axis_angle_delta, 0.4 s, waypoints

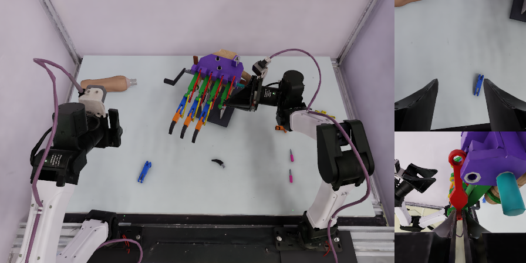R 373 -63 220, 20 98 -3, 30 -9 -95, 6. L 241 284 268, 83 -9 -55, -10 -99 1, 62. Camera -174 18 958, 51 2 -86, 2 -100 -1

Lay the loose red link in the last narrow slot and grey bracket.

right position: -0.3 0.0 -0.4; rotation: -0.19 0.98 -0.04 0.9; gripper: 0.0
left position: 0.0 0.0 0.0; rotation: 0.06 -0.91 -0.41 0.1; gripper: 6.3
